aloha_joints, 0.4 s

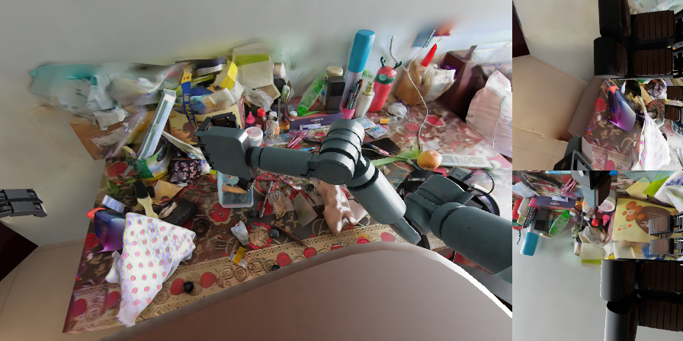R joints 144 -80 -122 -97 40 59 -85, 499 -136 220, 71 -69 -17, -71 -68 -17, 71, tips -75 -65 115, -91 -146 119, -69 -160 116, -14 -81 61, 5 -92 53. L joints -114 -71 -135 86 -95 -118 -95, 413 361 213, 25 9 -96, 64 -76 10, 114, tips -78 57 118, -103 183 107, -79 197 103, -12 82 61, 8 92 53. Torso joints 78. Base. Head -22 49. Camera 58 -22 627, 61 -23 -76, -35 -94 0
[-1.990, -1.242, -2.359, 1.505, -1.652, -2.055, -1.662, 0.77, -0.078, 0.057, 0.118, -0.103, 0.183, 0.107, -0.079, 0.197, 0.103, -0.012, 0.082, 0.061, 0.008, 0.092, 0.053, 2.511, -1.396, -2.125, -1.686, 0.695, 1.023, -1.489, 0.49, -0.075, -0.065, 0.115, -0.091, -0.146, 0.119, -0.069, -0.160, 0.116, -0.014, -0.081, 0.061, 0.005, -0.092, 0.053, 0.078, 0.000, 0.000, 0.000, -0.383, 0.855]

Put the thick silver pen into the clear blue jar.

[-1.990, -1.242, -2.359, 1.505, -1.652, -2.055, -1.662, 0.79, -0.078, 0.057, 0.118, -0.103, 0.183, 0.107, -0.079, 0.197, 0.103, -0.012, 0.082, 0.061, 0.008, 0.092, 0.053, 2.509, -1.397, -2.128, -1.687, 0.700, 1.006, -1.483, 0.50, -0.075, -0.065, 0.114, -0.091, -0.145, 0.119, -0.068, -0.160, 0.116, -0.014, -0.081, 0.061, 0.005, -0.092, 0.053, 0.078, 0.000, 0.000, -0.001, -0.381, 0.854]
